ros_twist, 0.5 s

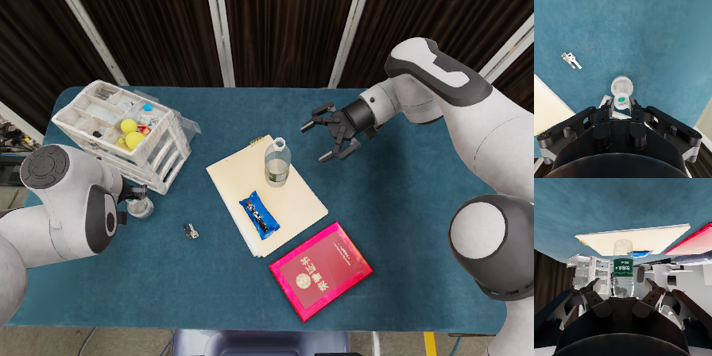R 602 -149 129, -40 85 -34, -91 -42 0, 85. L 482 304 107, 18 4 -98, -2 100 4, 30. Camera 237 -28 856, 35 -1 -93, -2 -100 0

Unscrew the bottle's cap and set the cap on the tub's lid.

right_twist: {linear: {x: 0.000, y: 0.000, z: 0.000}, angular: {x: 0.00, y: 0.00, z: 0.00}}
right_gripper: {position: 0.085}
left_twist: {linear: {x: 0.001, y: 0.003, z: -0.045}, angular: {x: 0.00, y: 0.00, z: 0.00}}
left_gripper: {position: 0.000}
